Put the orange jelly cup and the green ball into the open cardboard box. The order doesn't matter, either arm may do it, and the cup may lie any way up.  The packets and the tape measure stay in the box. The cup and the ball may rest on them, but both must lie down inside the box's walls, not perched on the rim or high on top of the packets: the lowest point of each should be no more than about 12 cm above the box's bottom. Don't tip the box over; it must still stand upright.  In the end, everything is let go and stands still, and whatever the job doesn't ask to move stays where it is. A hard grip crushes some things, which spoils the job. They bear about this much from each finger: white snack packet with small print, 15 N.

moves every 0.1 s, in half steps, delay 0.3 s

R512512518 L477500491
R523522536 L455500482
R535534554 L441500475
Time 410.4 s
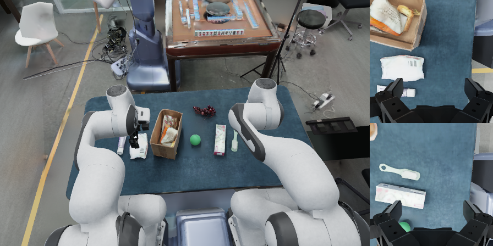C556 R569729387502600499506499400085e572643272 L440729380502600498507498400085e448644263

R538534557 L447500475
R532528550 L459500481
R532528548 L459500483
R532530550 L457500481
R537534555500498500500 L454500480
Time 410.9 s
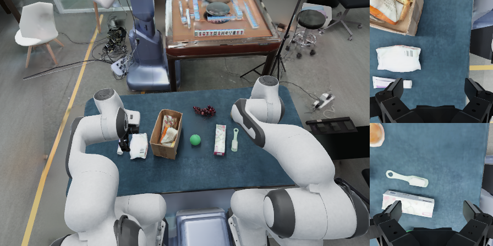C556 R576737400502600499506499400085e572638286 L428729375502600499507498400085e449646260

R525520535 L473500488
R522518534 L473500488
R526520541 L466502485
R538536557 L452502478
R527528537 L470500486
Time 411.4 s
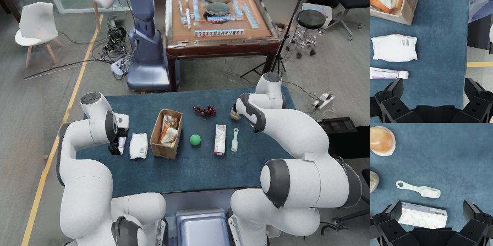C556 R582743409502600499507499400085e573636300 L420729372502600499507499400085e450646258

R520518534 L475498489
R524518540 L468500487
R536534557500498502500 L452500480
R525530537 L470500486
R520520534 L473498490
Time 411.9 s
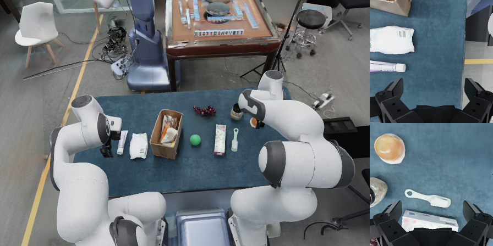C556 R590749420502600500507500400085e574636312 L411729368502600499507499400085e450647258

R523518538 L466500487
R535534555 L450500481
R525528537 L470500486
R518522535 L475498489
R521522538 L466500487
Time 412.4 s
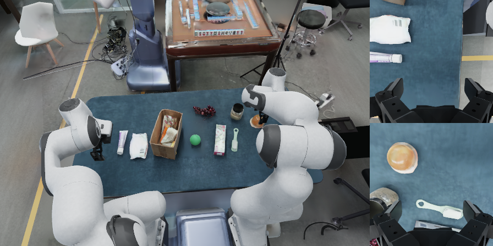C556 R597757431501600500507499400085e575639326 L401729364502600499507499400085e451647258

R535540554 L450500481
R525532537 L469500489
R517526531 L492500500
R518528535 L503500503
R529544545500498502500
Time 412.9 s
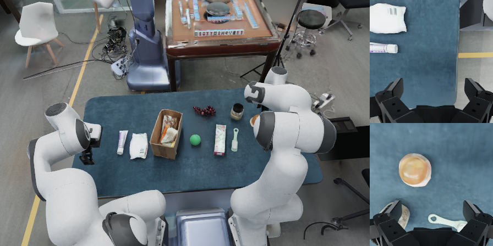C556 R604765442501600499507499400085e578645341 L393729361502600499507499400085e451646259

R522538534
R510524518
R503520512
R505530513
R507530513
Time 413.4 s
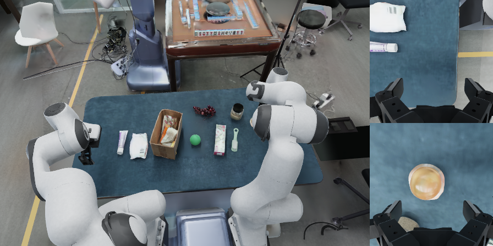C556 R609772448501600500508500400085e579651350 L393729361502600499507498400085e451646259

R504518509
R504512507
R504514507
R504518507
R502516508
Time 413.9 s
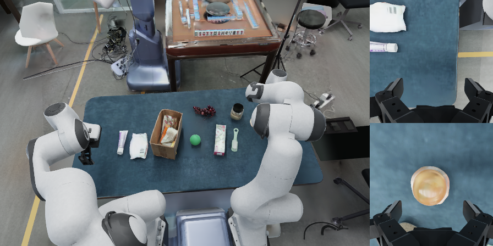C556 R610778450501600500508500400085e580653354 L393729361502600499507498400085e451646259

R504512507
R501506506
hold
hold
hold
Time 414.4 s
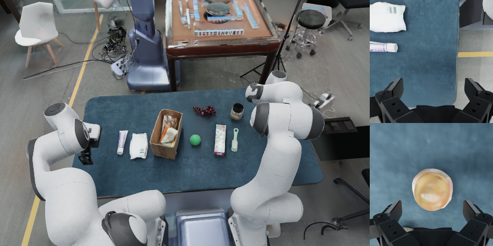C556 R611781452501600500508500400085e581656356 L393729361502600499507498400085e451646259

hold
R500526500
R500550500
R502546500
R500534502
R499520502
R498528500
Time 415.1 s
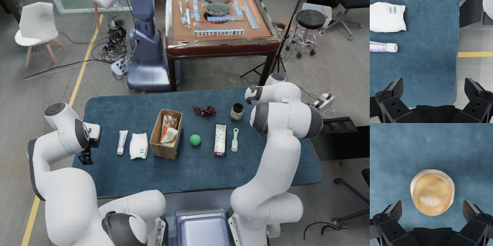C556 R611789452501600499508499400085e581658359 L393729361502600499507498400085e451646259

R500532502
R502522501
R500514502
R500514502
R500516502
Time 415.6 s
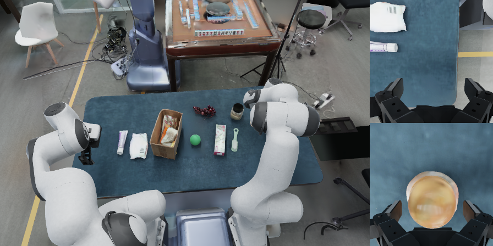C556 R611794452501600500508500400085e582661362 L393729361502600499507498400085e451646259

R500516502
R500514502
R499508502
hold
hold
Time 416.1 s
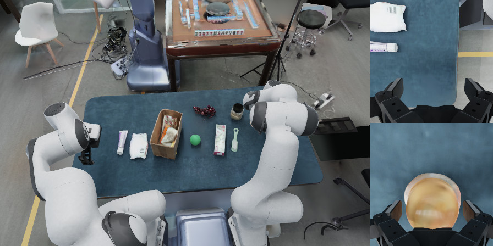C556 R611798452501600500508500400085e582663364 L393729361502600499507498400085e451646259

hold
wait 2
R500500500500500500460
R500498500500500500460
R500498500500500500460
R500498500500500500460
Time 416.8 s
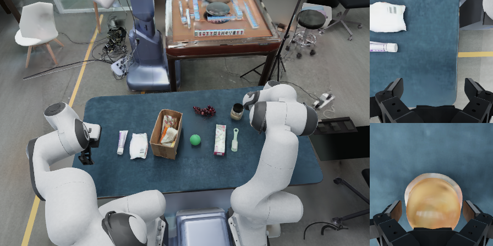C556 R610798452501600500508500400082e582663364 L393729361502600499507498400085e451646259

R500498498500500500460
R500496498500500500460
R500474498500500500460
R500452500500500500460
R500414498
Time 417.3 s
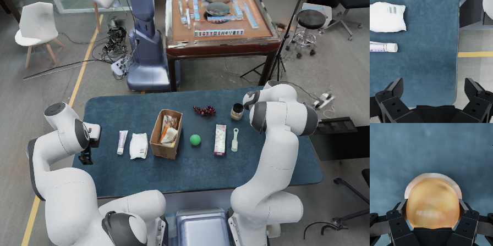C556 R610798452500600500508500400063e582661362 L393729361502600499507498400085e451646259

R499398496
R488390493
R478390493500502498490
R458398487498504499490
R447402483
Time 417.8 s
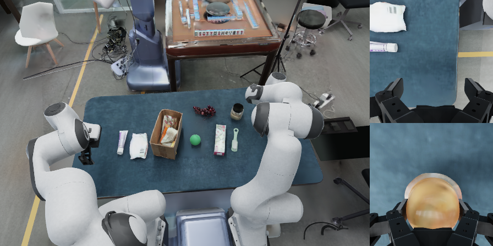C556 R610778452500600500508500400063e580654354 L393729361502600499507498400085e451646259

R427422478500504498490
R417436476
R418464476
R430478481500504498490
R441486483
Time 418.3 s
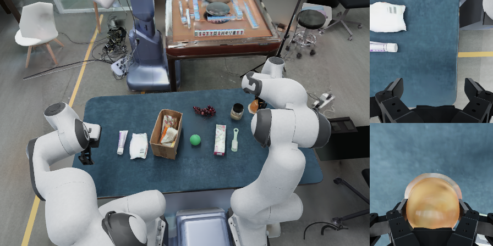C556 R593755448500600500506500400063e575645341 L393729361502600499507498400085e451646259

R462490488
R458488487
R452490486500502500490
R430490481
R452490486
